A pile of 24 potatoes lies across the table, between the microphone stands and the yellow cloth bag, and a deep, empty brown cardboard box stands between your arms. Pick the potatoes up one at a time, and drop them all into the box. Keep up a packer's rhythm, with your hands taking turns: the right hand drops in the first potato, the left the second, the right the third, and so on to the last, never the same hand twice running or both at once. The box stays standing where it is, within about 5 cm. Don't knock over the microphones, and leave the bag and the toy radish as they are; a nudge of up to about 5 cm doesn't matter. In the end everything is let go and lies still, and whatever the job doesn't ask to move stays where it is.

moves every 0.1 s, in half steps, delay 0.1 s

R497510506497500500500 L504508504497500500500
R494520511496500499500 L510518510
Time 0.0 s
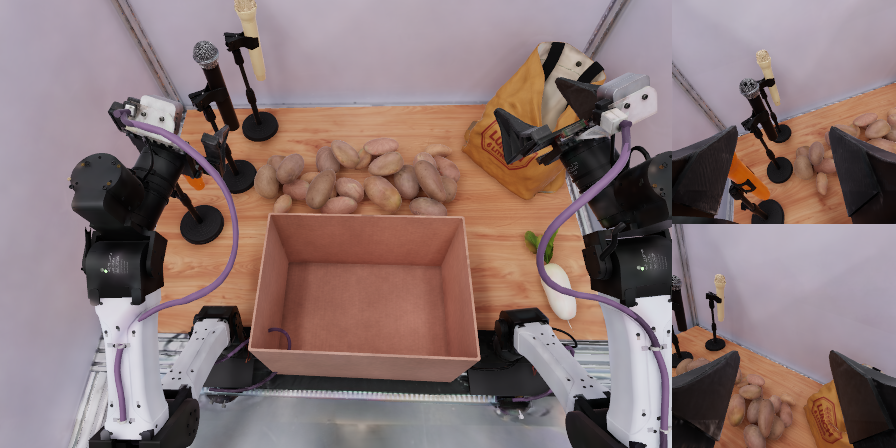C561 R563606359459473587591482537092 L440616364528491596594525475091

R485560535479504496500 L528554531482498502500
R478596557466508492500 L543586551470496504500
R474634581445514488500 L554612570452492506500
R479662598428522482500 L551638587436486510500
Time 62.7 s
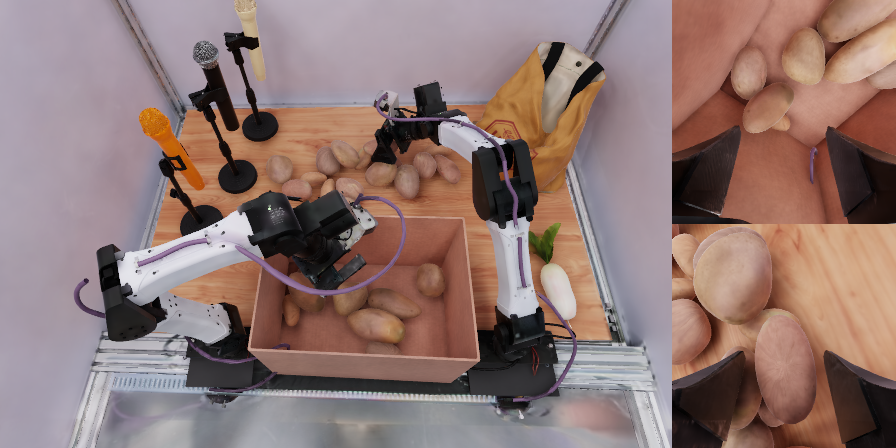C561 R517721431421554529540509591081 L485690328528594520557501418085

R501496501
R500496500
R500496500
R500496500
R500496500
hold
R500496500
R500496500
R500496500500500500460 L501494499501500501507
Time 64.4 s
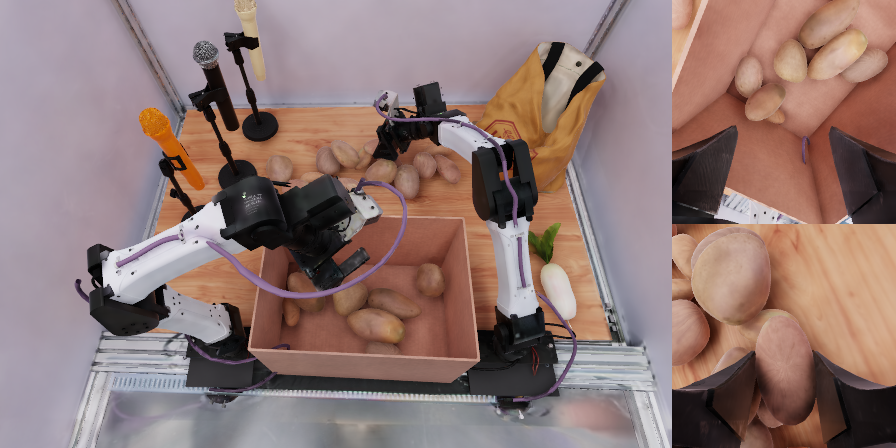C561 R517721430422555529540509591054 L487670325537590522552500414091

R543336414506500497490 L457434592517508500500
R548314387513498496490 L461446599517514497500
R552312377517498494490 L467454599518520496500
R553336364514498489490 L476460601518526493500
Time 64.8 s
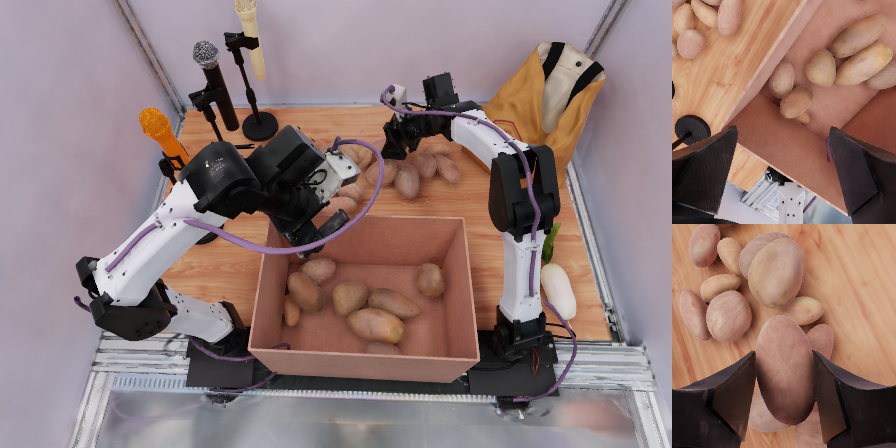C561 R522699415423556529540509591054 L478660342537587532555507417091

R552366354507500484490 L484464605521528490500
R540384351501500479490 L495470613521530487500
R530390347497502475490 L505476620524532484500
R509386346494500472490 L518486627527532481500
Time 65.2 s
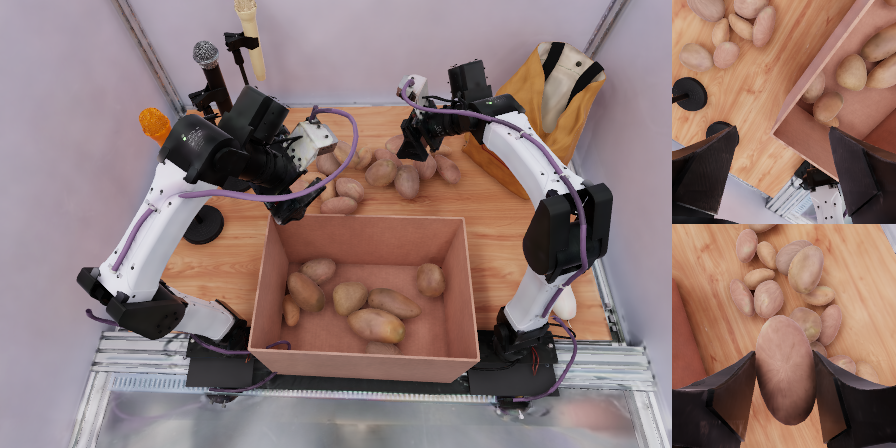C561 R528680398426559532542503591054 L471658355540585534551510415091

R496380344493500470490 L528494631528532480500
R485372347494502472490 L537506630531530480500
R484376343491506472490 L543520630531528480500
R485404330486510469490 L552536627528526480500
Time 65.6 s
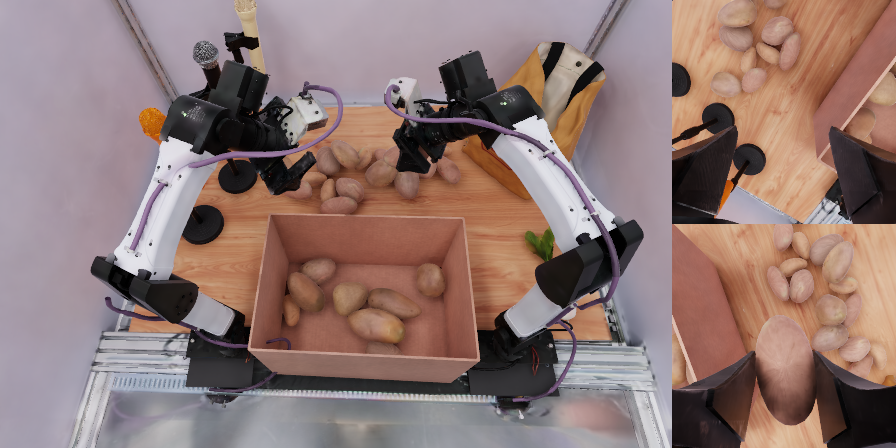C561 R523662376433569529538499592054 L470659372548579537544515411091

R491430322481514468490 L556540628528524480500
R503488318479516465490 L563540627528522480500
R515532320477520461490 L567540626528522480500
R527580339480522461490 L573536623528520480500
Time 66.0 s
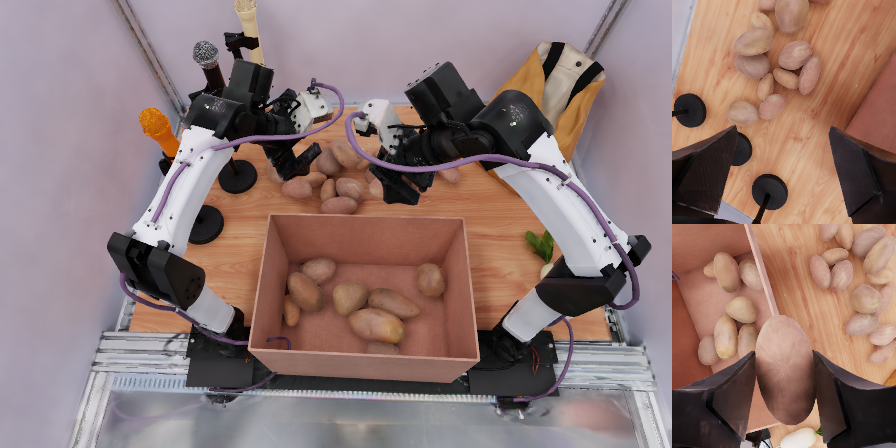C561 R515653344444580520534500594054 L475670389556573539536520409091

R533604358486522463490 L576534623528518480500
R535624388493522468490 L580532618527516481500
R525628412498522476490 L583530616525514483500
R507616445503520486490 L580524599521512484500
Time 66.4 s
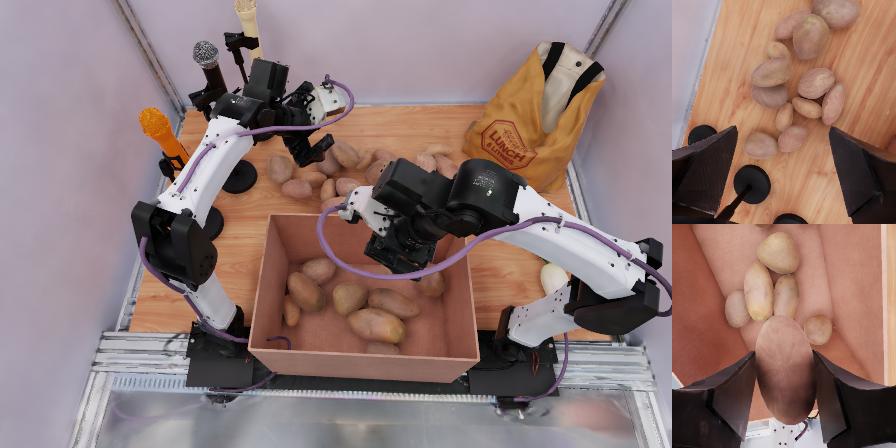C561 R520670321463592512535502594054 L482677402561568540533525409091

R497604466504520493490 L577516587520510486500
R487568493507518501490 L564494566520510486500
R484544504509514506490 L558478549520510486500
R485514513510510510490 L548468534518508487500
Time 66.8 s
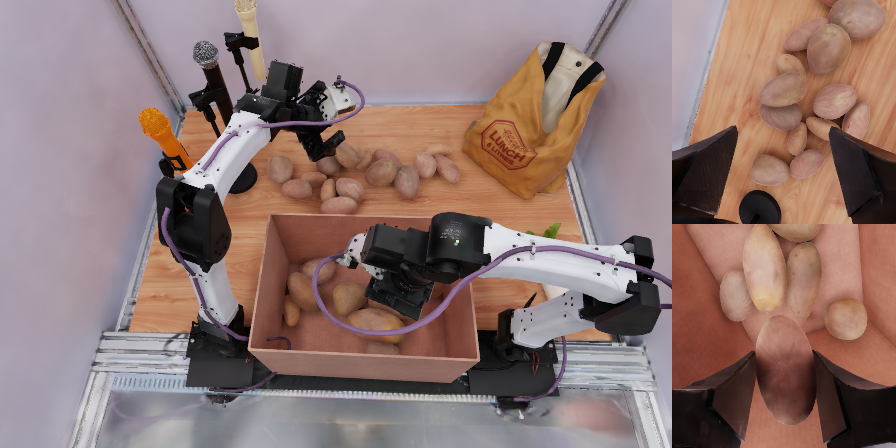C561 R523688312475596511539500592054 L488686413563566541532526409091

R487500513510506510490 L541468524514508489500
R492494511509504508490 L538472521513508490500
R497492511509504506490 L535474518511508491500
R500494508507504504490 L534478517511506491500
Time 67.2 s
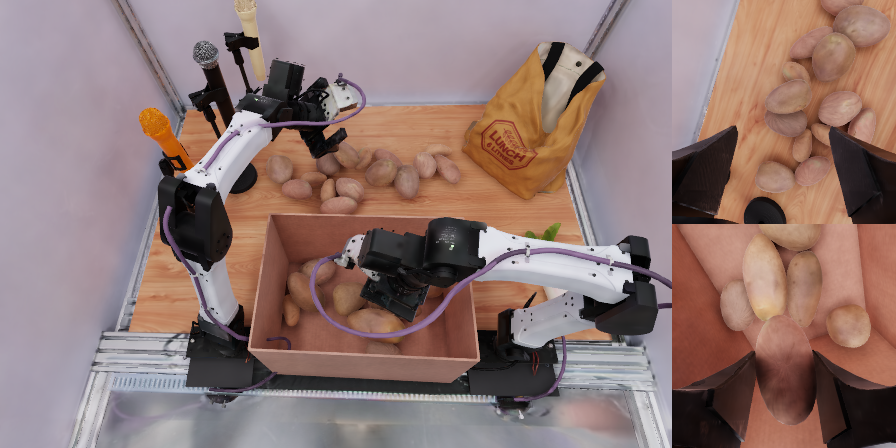C561 R521690313473595513542500591054 L489685414564564543532529410091

R503494508507502504490 L534478517508506491500
R501494507506502503490 L530480513508506491500
R503496506 L520486508506504494500
R500498503 L507494504
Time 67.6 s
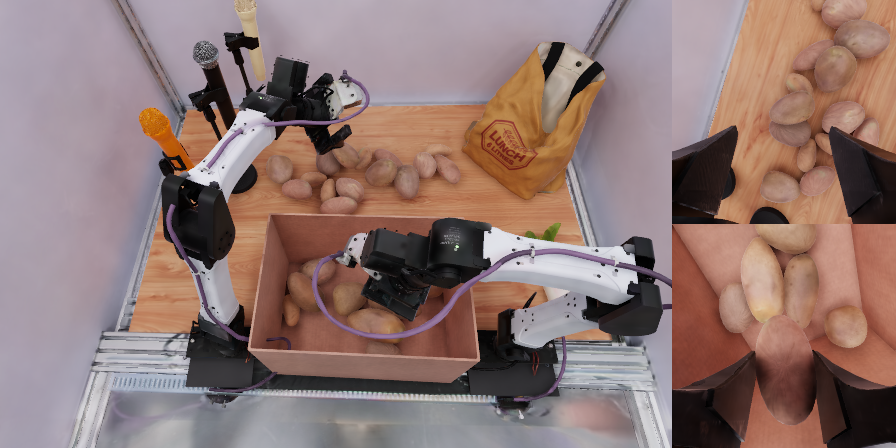C561 R521689314471594516543498590054 L493682416568560543530532410091

hold
hold
hold
hold
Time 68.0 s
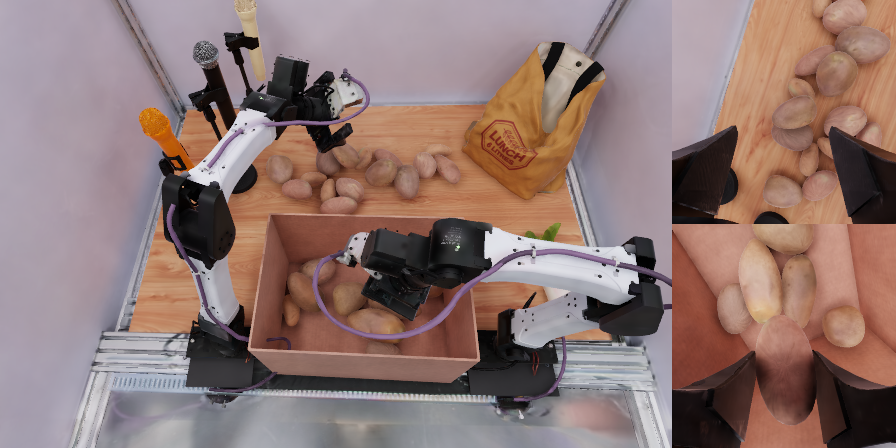C561 R521689314471594516543497590054 L493682417568559544530532410091

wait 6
R500500500500500500527 L480516492490498510478
R500500500500500500527 L463530486480494520478
R500500500500500500526 L429562475465490538483
L398590467452486554500
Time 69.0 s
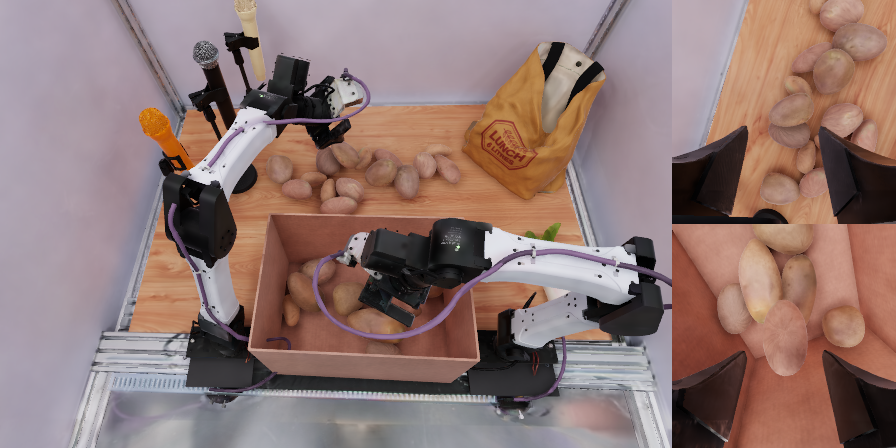C561 R521689314471594516543497590080 L492683416565564541529528409069

L382622460445486564500
L370642455441484568500
L389656461451486558500
L415656469462492547500
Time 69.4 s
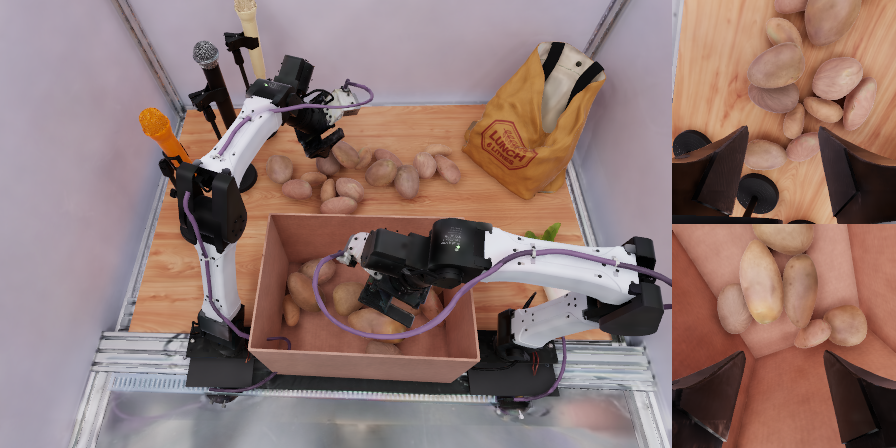C561 R521689314471594516543497590080 L482698413547584528530515406069

L448642482478496531500
L469638492487498521500
L480618503496500513500
L489598511500500508500
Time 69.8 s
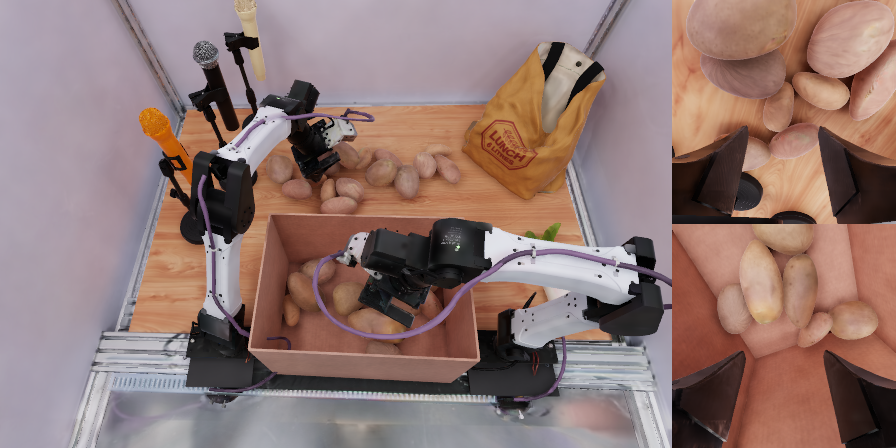C561 R521689314471594516543497590080 L476721410534593516531505405069

L490570513503500506500
L490552510503500506500
L486540503503500506500
L484534499501500507500
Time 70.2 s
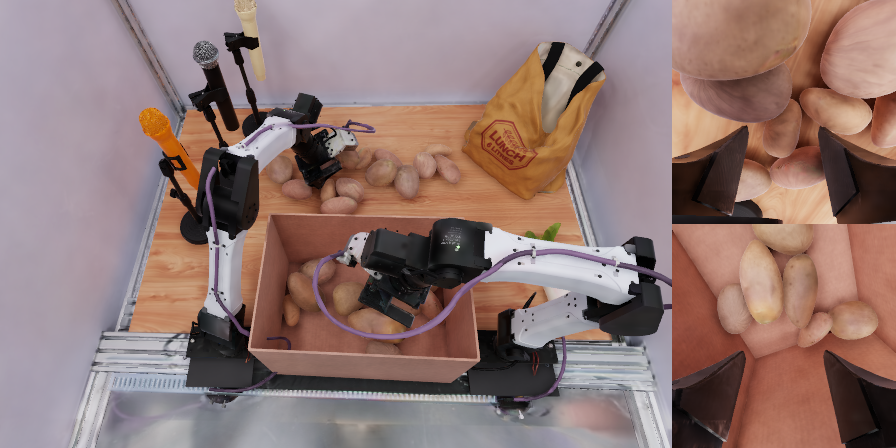C561 R521689314471594516543497590080 L477728413534592518531507405069

L482530493499500507500
L482526490496500507500
L480526486494500509500
L482526485493500507500
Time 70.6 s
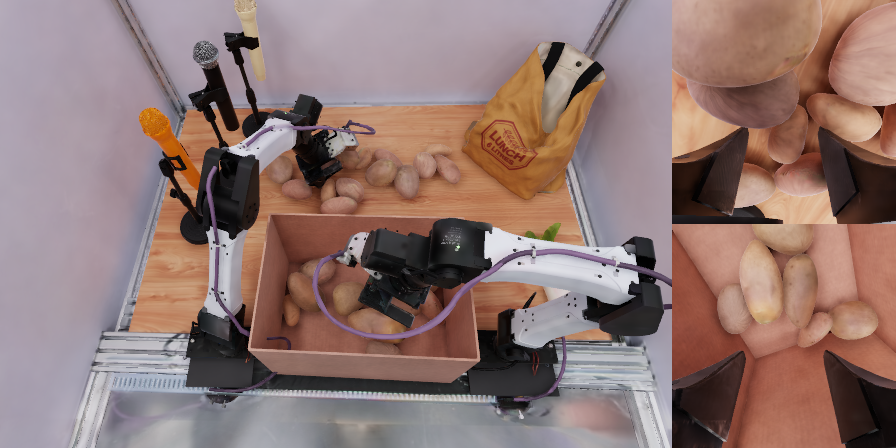C561 R521689314471594516543497590080 L477729414534592520531509405069

L482524485493500507500
L482526485493500507500
L482524485493500507500
L484520485493500507500
L491510492
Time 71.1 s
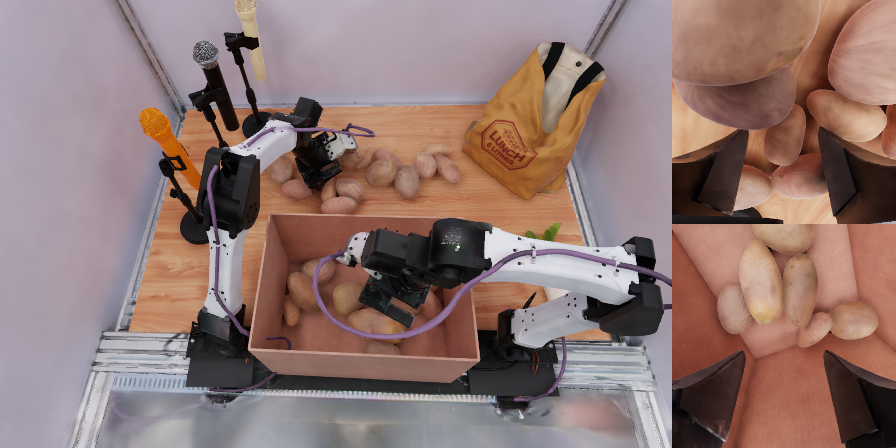C561 R521689314471594516543497590080 L476732413532593518531508405069

L497500494
L496500496
L494500494
L494500494
L496500496
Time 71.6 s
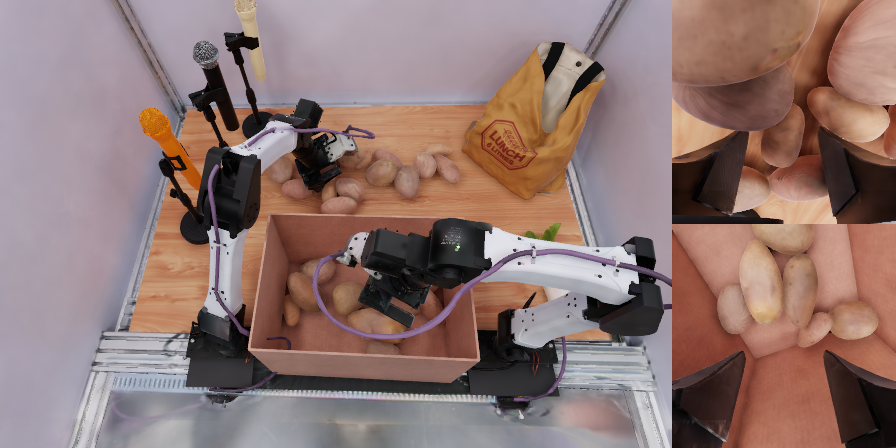C561 R521689314471594516543497590080 L476732412532593518531508405069

L496500496
L497498497
hold
hold
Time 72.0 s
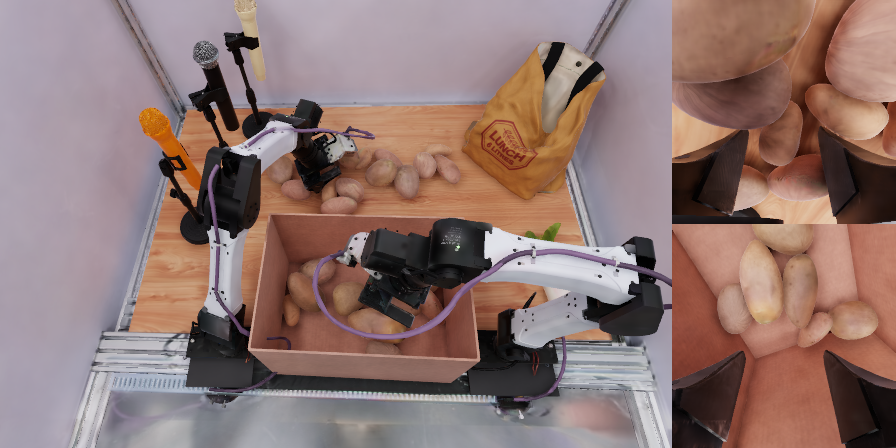C561 R521689314471594516543497590080 L475732412531593517531507405069

hold
L501498504
L501498504
L501498504
L501498504
L501498504
R499492501501500501511 L503498503501500499460
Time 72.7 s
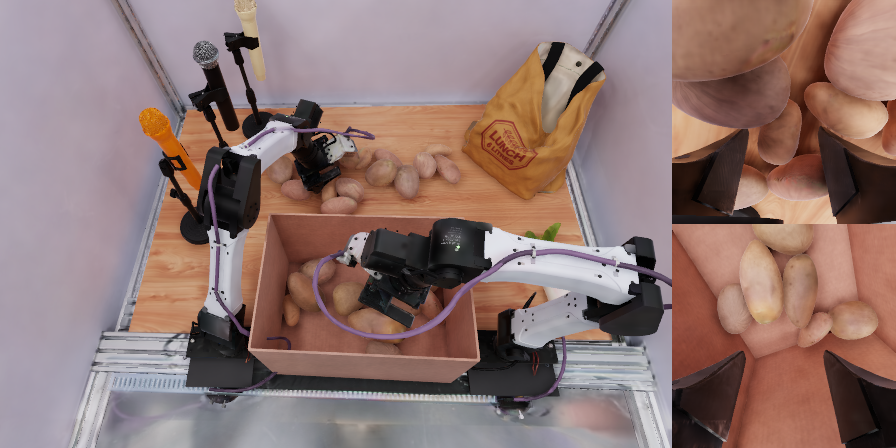C561 R521689314471594516543497590080 L475732412531594517531507405069

R499484501500498503511 L503498503501500499460
R503450511504496507508 L503498503501500499460
R507418521506492511500 L503498500500500497460
R520392539510488513500 L503490500500500497460
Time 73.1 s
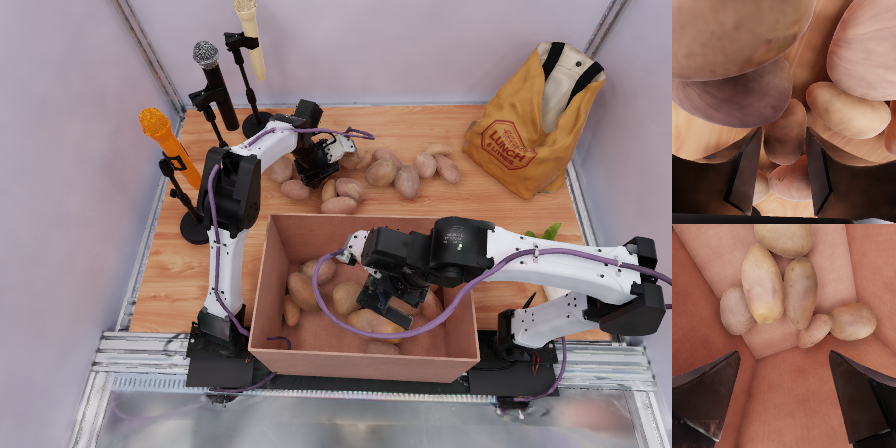C561 R520684314467593517542498591091 L475732412530594517530508405042

R536386555513484513500 L504484499500500497460
R550396569516480507500 L503446492
R557404573516474504500 L501410484
R558418580518470501500 L503356466507500496490
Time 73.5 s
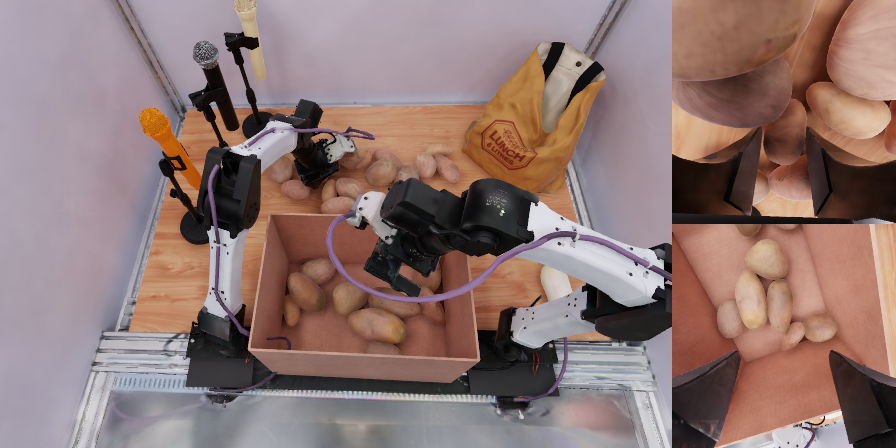C561 R522667325458588524541495591091 L474732411530594516530506405042

R556428586521466498500 L507304456518498490490
R550452595521462493500 L510264442531496483490
R546466602520460491500 L515252428537496480490
R542484609518458490500 L518274408531496480490
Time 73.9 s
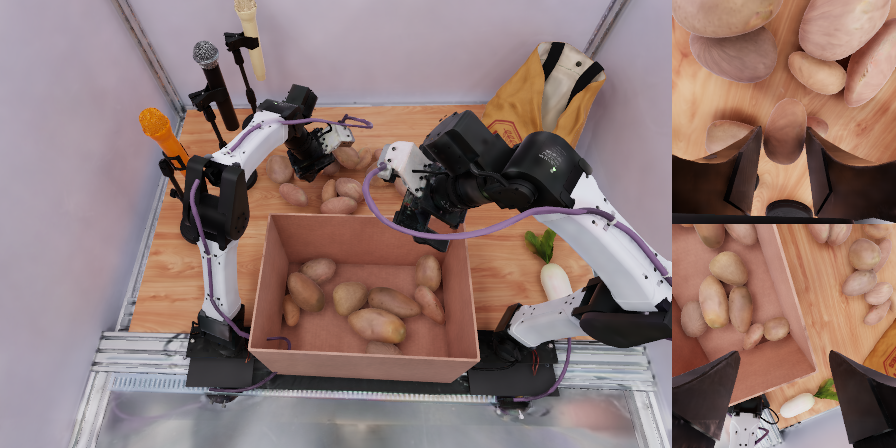C561 R531654341454583533536484592091 L474710405532592522531511406042

R537494610518456490500 L515308394521494482490
R532510610518452490500 L514334384511492483490
R529520610517452491500 L512338380508490483490
R518536610516452496500 L515332371506490483490
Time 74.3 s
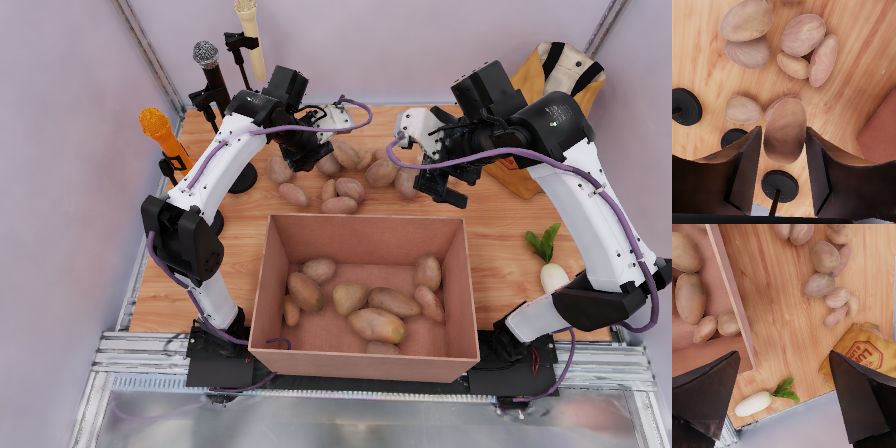C561 R541655363456583534522474594091 L477679388539586532533520408042

R508544615516454499500 L518326363506490480490
R484560610516454501500 L519350339498488482490
R469578605511456500500 L519384319489488483490
R454594598506460500500 L517446303479486490490
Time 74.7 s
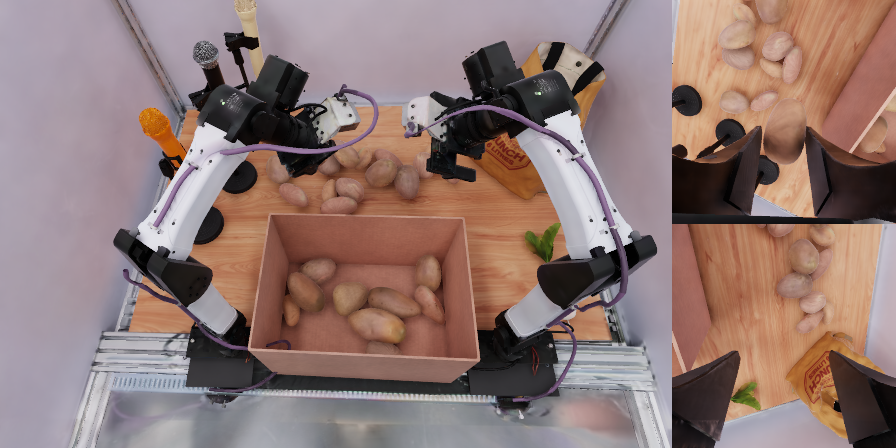C561 R543663379455584531506468595091 L482657367546582534534519408042

R447598596504464501500 L515490303473486493490
R442600592501468504500 L506546318472482500490
R442602587500470503500 L499584336470478504490
R440602581497472503500 L501612363476476510490
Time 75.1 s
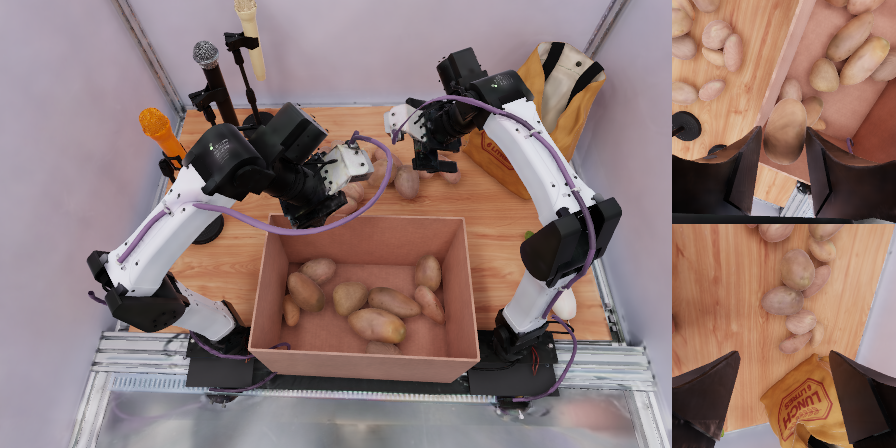C561 R538677391454585525493468595091 L484660339544587522532508405042

R437602575494474503500 L509618385482474510490
R442588564494478506500 L521610419492474506490
R441566554499480507500 L524598445496476501490
R452538534500484508500 L528566477500478494490
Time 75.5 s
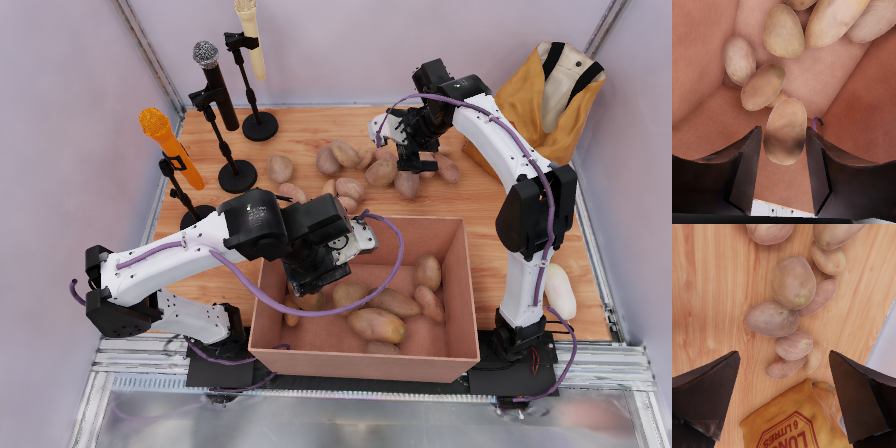C561 R532695402456588517485474595091 L481681318528595512534502406042

R461520523501486510500 L528540494503482489490
R472506511501488510500 L530510504504486484490
R479500504499490510500 L525498506504490484490
R483498500497492508500 L521490504506494486490
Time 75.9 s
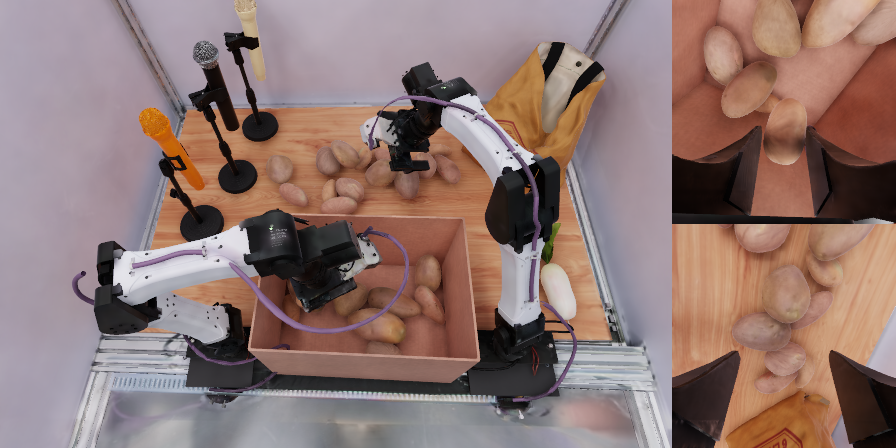C561 R529699406455588517481473594091 L483690316525596512540501409042

R482500499497492508500 L517490503504494487490
R486502494494492509500 L514490503504496490490
R484504493494494509500 L513492504504496490490
R487504493496494507500 L511492503504498490490
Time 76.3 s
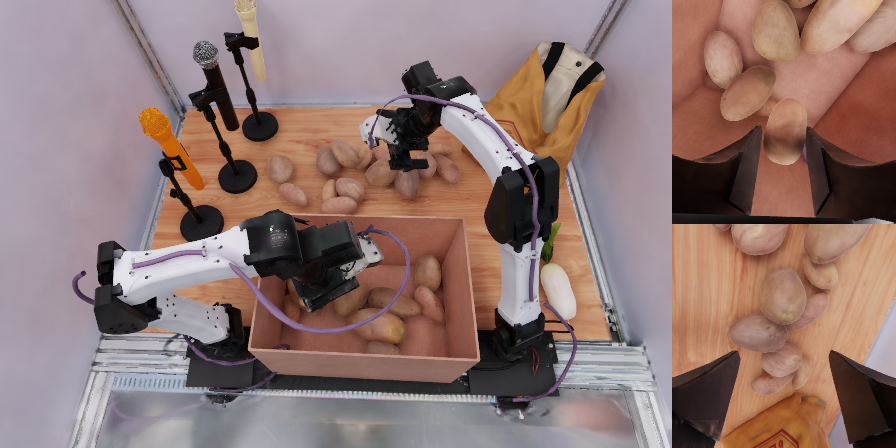C561 R528699407453587517481472594091 L484690316526596513542501409042

R493504493496496504500 L507492501503498492490
R497502494 L504496501
R500502497
hold
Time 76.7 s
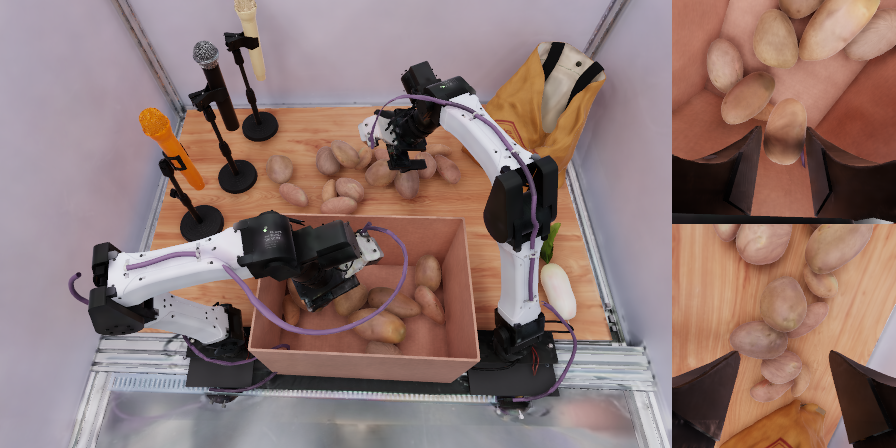C561 R526699406450586514479472594091 L485689316531594515543501409042

R504502499
R504500499
hold
hold
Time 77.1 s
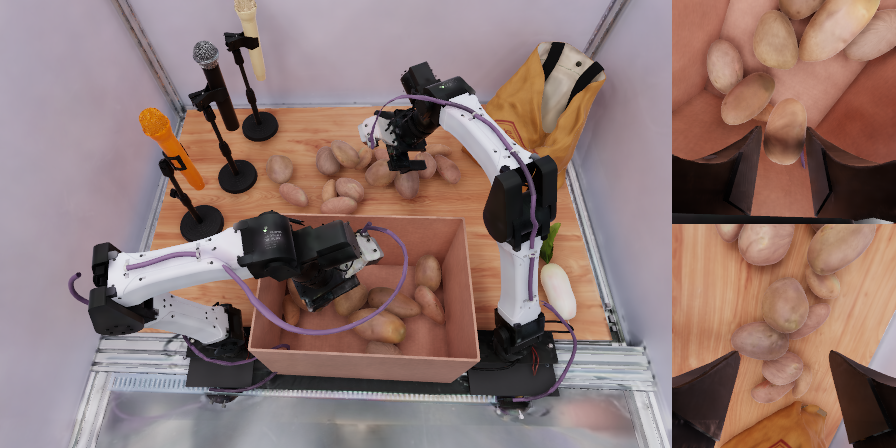C561 R526699406451586513479473594091 L485689316531594515543501409042

hold
hold
R497518506 L500502500500500503539
R490538510499500501500 L500502500500500503539
R480576520499498504500 L500502500500500503538
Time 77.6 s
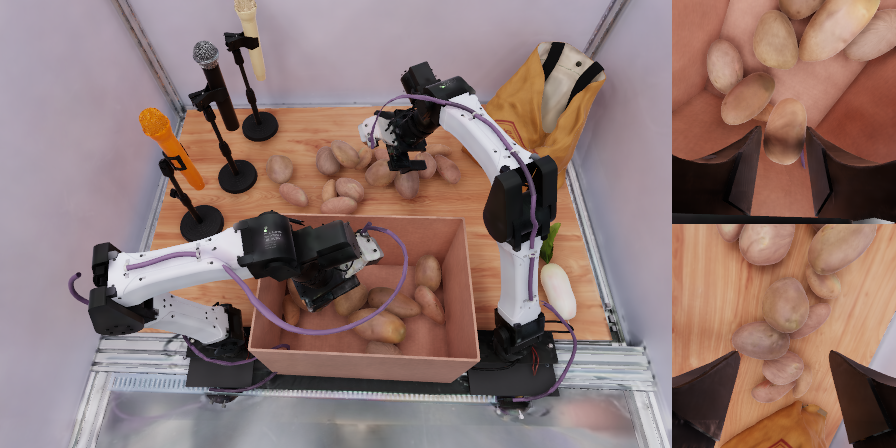C561 R526699406451586514479473594091 L485689316531594515543501409076

R469612526 L500500500500500503505
R466630526
R462626527
R461598526
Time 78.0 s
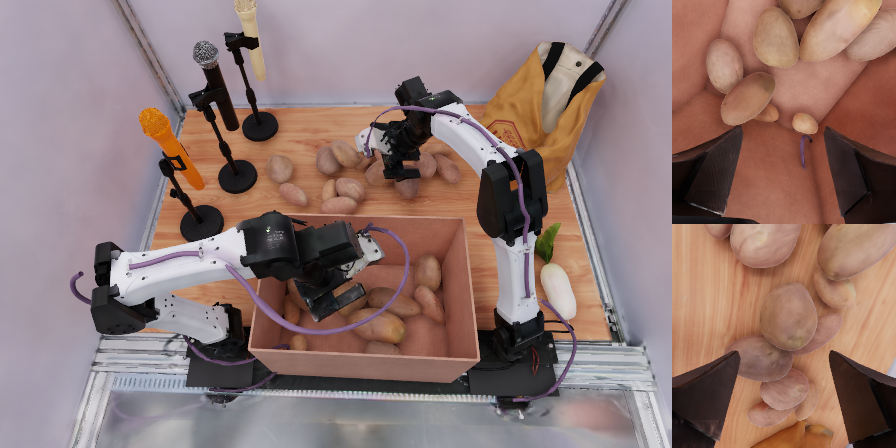C561 R523716409451587510478477595091 L485689316529594515543501410080

R463578526506502506500 L499496499
R470558521506502506500 L499496499
R479548516 L499496499
R484538507 L499496499
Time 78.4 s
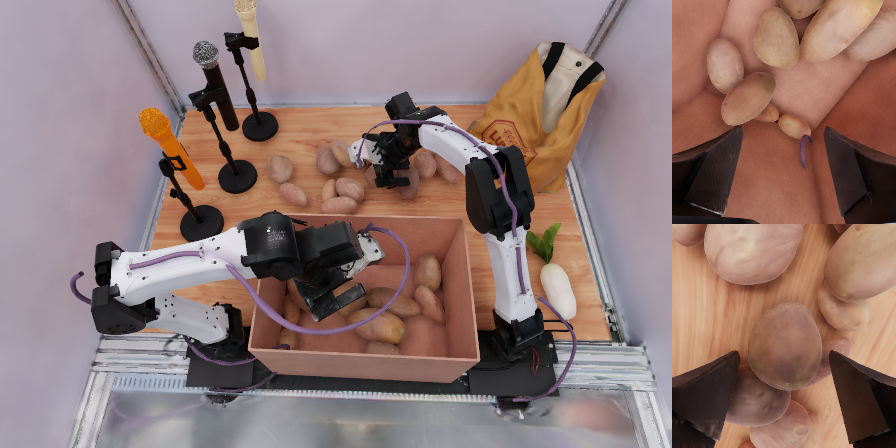C561 R519725412450586511477474594091 L485689316529594515543501410080

R490532501
R492526497
R494524494
R494522492
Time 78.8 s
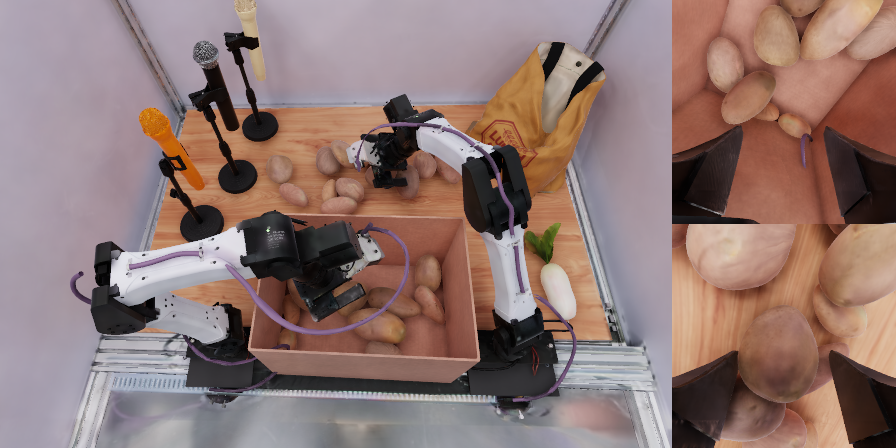C561 R518727414449585513478472593091 L485689316529594515543501410080

R496522490
R496522490
R497522489
R497518492
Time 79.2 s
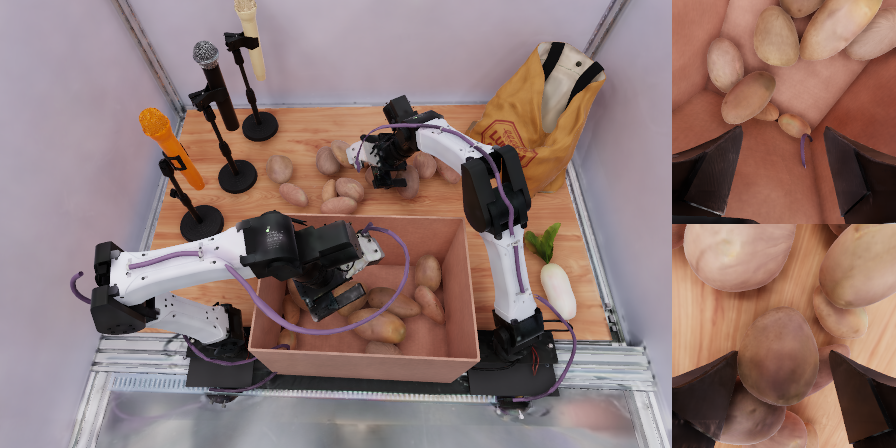C561 R518728413449585513478473594091 L485689316529594515543501410080

R499510496
hold
hold
hold
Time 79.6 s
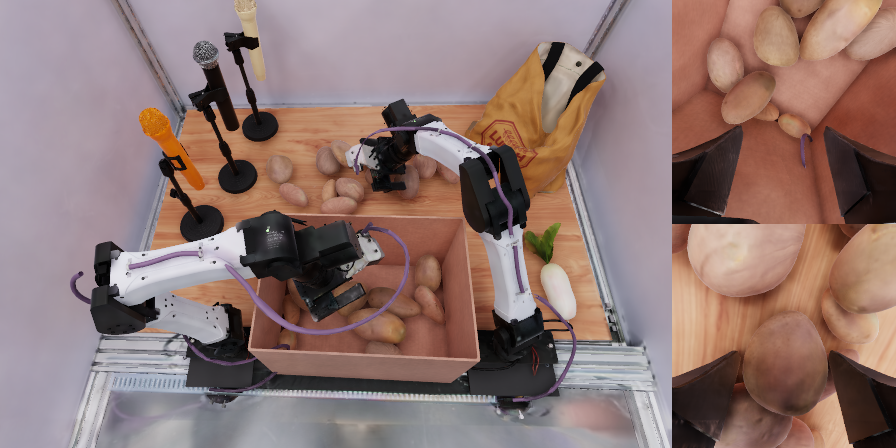C561 R518730412449585512479473594091 L485689316529594515543501410080

hold
hold
R501500499499500499460 L500492500500500497511
R500500500499500499460 L500484500501498499511
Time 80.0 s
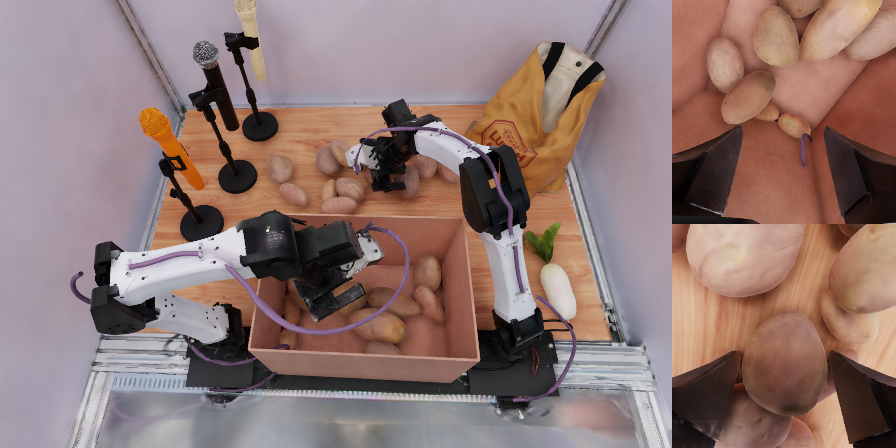C561 R518730413449585512479473594086 L485689316529594515543501410082

R500500500499500499460 L500452511504492496509
R501500496497500500460 L502422521506486494500
R501492496497500500460 L497402548510478493500
R503486494497500500460 L490400569511470494500
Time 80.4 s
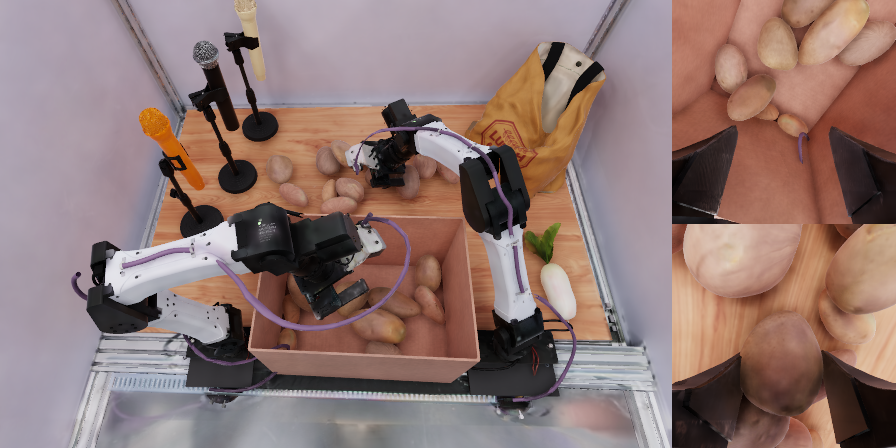C561 R517730413449585513479473594073 L487680317534592518545501411091

R504448487 L471414592514462497500
R506412480 L457426603517460500500
R505360460501504501490 L438442608518460501500
R503308449510506507490 L426450609520460500500
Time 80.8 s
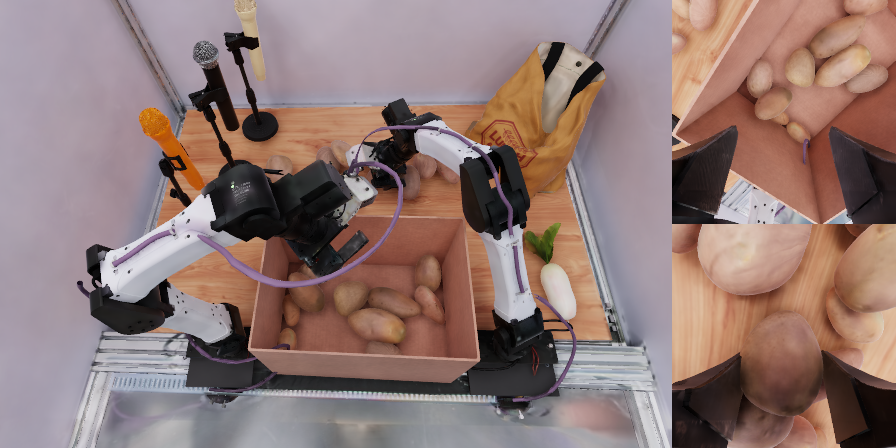C561 R519728410451587508478479595073 L485663333535588533564504423091

R498266431520514514490 L414462609520460500500
R495240422528520517490 L410468608521460498500
R498250408527526518490 L407474608525460497500
R502280398518530515490 L409476609528460494500
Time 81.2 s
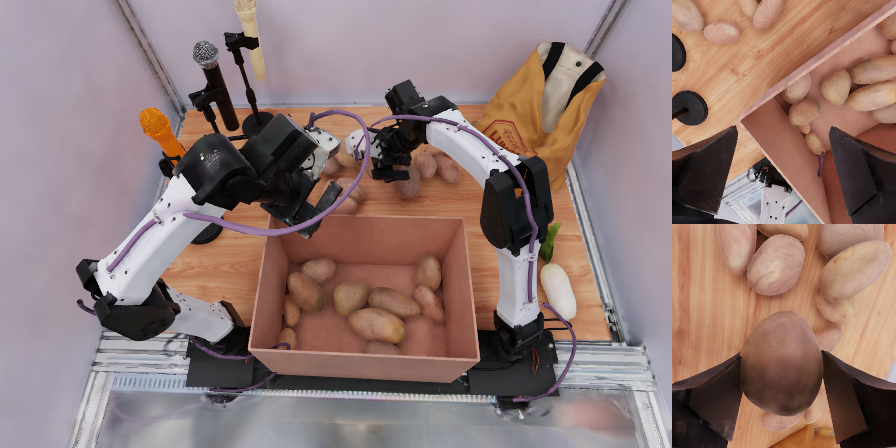C561 R517696399446582518486470594073 L472659349524585547581509442091

R508312390506536514490 L423488618532458490500
R512330385497540511490 L436506628531458491500
R509328380494544511490 L457534632528458491500
R509316374496544513490 L472548639528458491500
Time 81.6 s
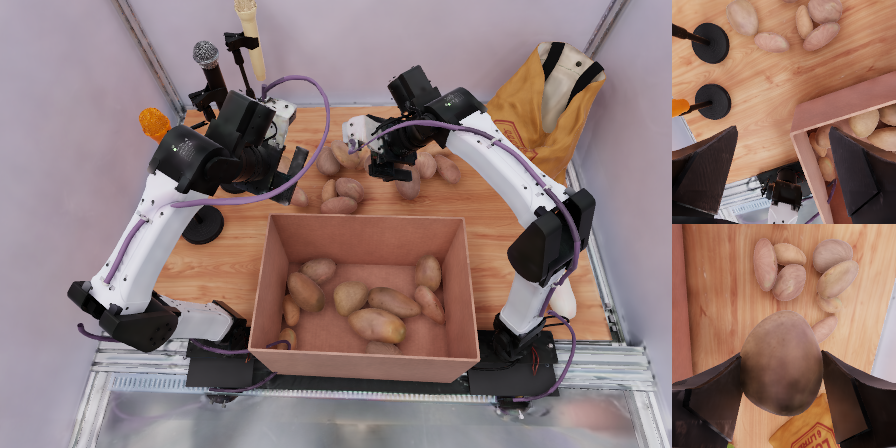C561 R515677383445581522498472596073 L460658363515579559592511462091

R512334349492546511490 L484564639530456490500
R518360329484548510490 L489570639531454489500
R526416312476548504490 L492578636530452487500
R530458308472550500490 L491580634530450487500
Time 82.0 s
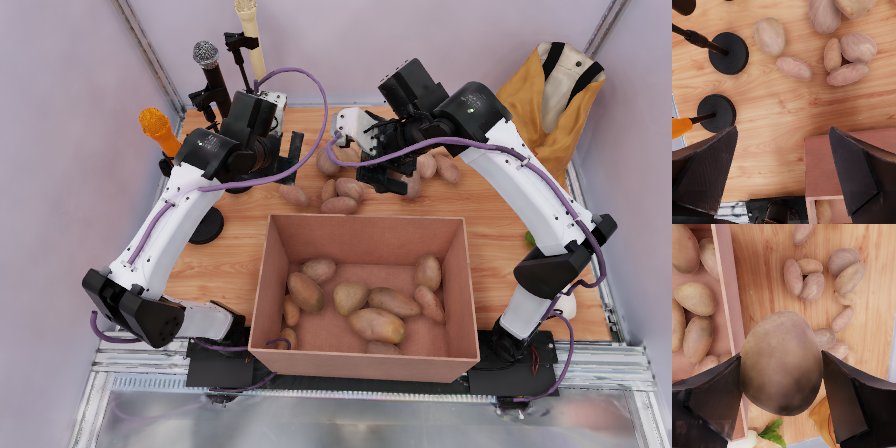C561 R511655356447581523514482597073 L457672381502574568598512484091

R532516326472552494490 L489582630530452487500
R532560346473552490490 L486586625530452487500
R528608390480552486490 L484586616528456489500
R515630428486552486490 L484586613527458490500
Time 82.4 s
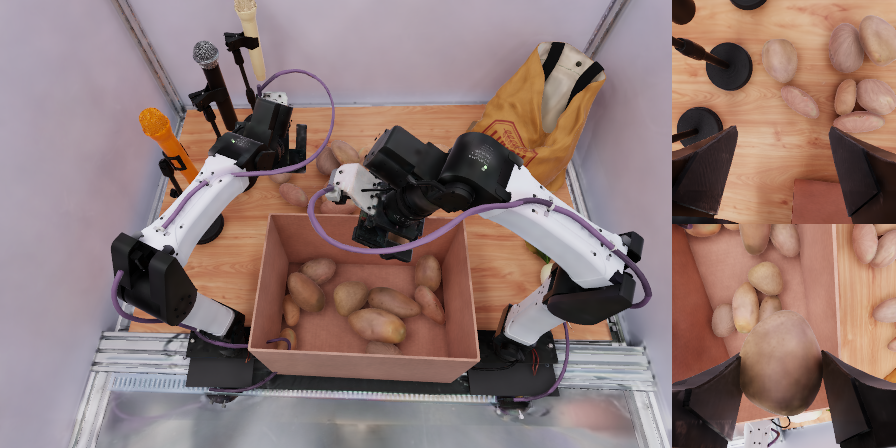C561 R515662328458590514525497597073 L457686395491570571599510503091

R497620472497546494490 L482576600524464490500
R483604497504540501490 L482568586521468493500
R473562516511530511490 L481548562518476493500
R470532521513520515490 L480532545516482496500
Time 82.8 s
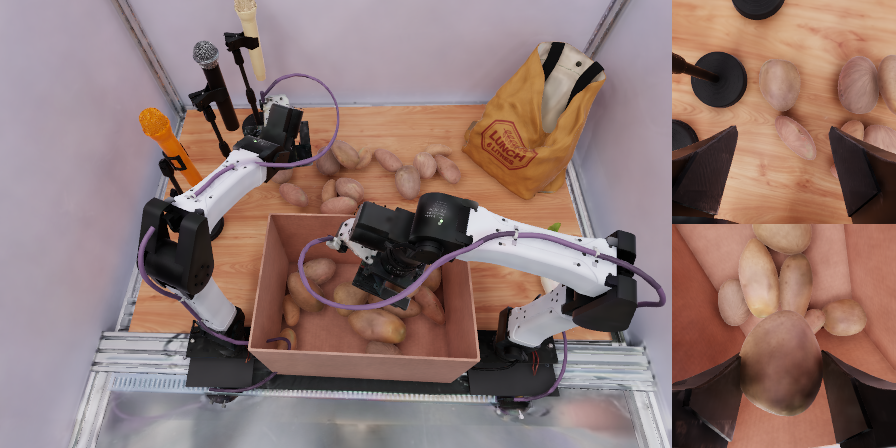C561 R520686318478597510542500591073 L456699408482566573598507518091

R472498523514512520490 L480516528513488496500
R476486524514508520490 L480510517510490499500
R485482521514506517490 L482510510507492499500
R490482521514506514490 L480512506504492501500
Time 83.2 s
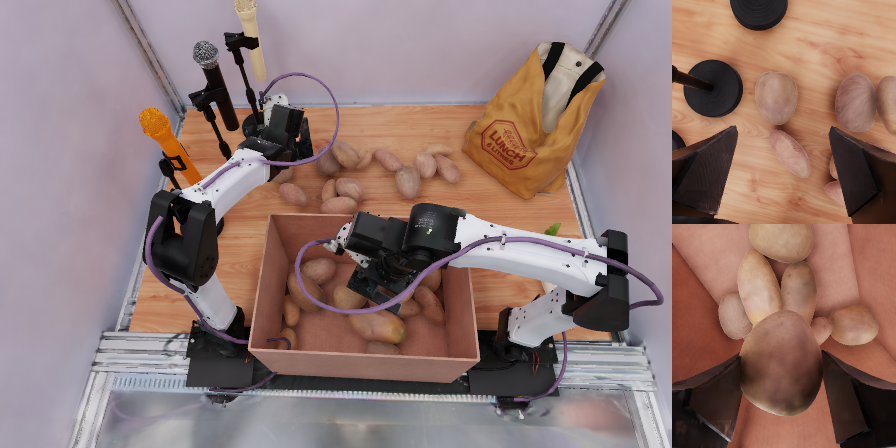C561 R517691318476596511546501589073 L456701412481563575598504521091

R492480520514504511490 L480514503504494501500
R494478520514504511490 L480514503503494503500
R494480517513504510490 L483512503
R496484513509502508490 L489502506
